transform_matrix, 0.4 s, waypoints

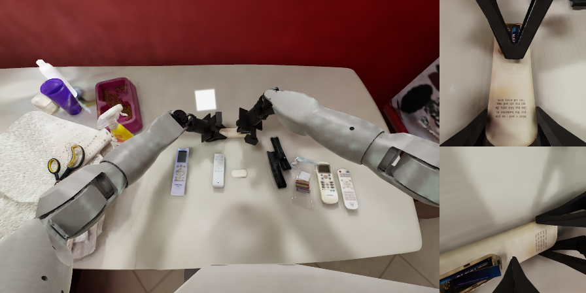R 608 -19 40, 0 46 -89, 7 88 46, 0. L 608 42 12, 6 -82 -57, -100 -4 -5, 44. Base. Head 0 64. Camera 161 58 810, 43 0 -90, 0 -100 0
right matrix: -0.998 0.071 0.000 0.608 0.063 0.883 0.464 -0.019 0.033 0.463 -0.886 0.040; gripper: 0.000
left matrix: -0.016 -0.998 0.064 0.608 -0.569 -0.043 -0.821 0.042 0.822 -0.049 -0.567 0.012; gripper: 0.044
base: 0.000 0.000 0.000
head: 0.000 1.126

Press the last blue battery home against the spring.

right matrix: -0.997 0.070 0.008 0.608 0.066 0.882 0.467 -0.020 0.026 0.467 -0.884 0.037
left matrix: -0.008 -0.998 0.063 0.608 -0.580 -0.047 -0.813 0.042 0.814 -0.043 -0.579 0.012; gripper: 0.000
base: 0.000 0.000 0.001
head: 0.000 1.127
